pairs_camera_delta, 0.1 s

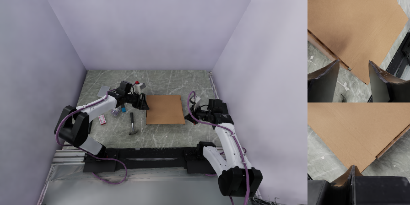R 202 91 785, -68 -9 73, 66 -51 55, 0. L -53 29 827, 78 14 61, 59 20 -79, 49. Camera 855, 2 -52 -86

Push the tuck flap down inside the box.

R: position x=-21 y=-2 z=+8 rotation rx=+3.8 ry=+6.2 rz=-1.5 | L: position x=+27 y=-33 z=+22 rotation rx=+0.5 ry=-1.4 rz=+2.4 grip=+1
